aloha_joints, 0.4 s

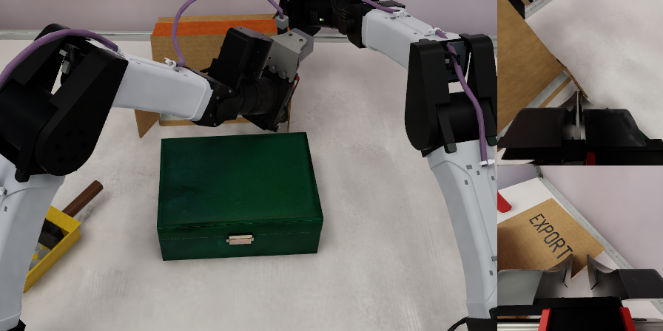R joints 13 151 132 -2 -40 -16, 644 -51 115, 55 79 -28, 83 -56 3, 30. L joints -40 127 86 9 3 2, 460 -65 58, 64 -56 -53, -67 -75 -1, 0. Camera -246 -5 699, 67 0 -74, 1 -100 1
[-0.702, 2.213, 1.495, 0.155, 0.053, 0.039, 0.00, 0.220, 2.636, 2.295, -0.040, -0.702, -0.282, 0.36]

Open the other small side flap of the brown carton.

[-0.791, 2.249, 1.634, 0.039, -0.200, -0.139, 0.00, 0.221, 2.647, 2.306, -0.062, -0.700, -0.285, 0.36]
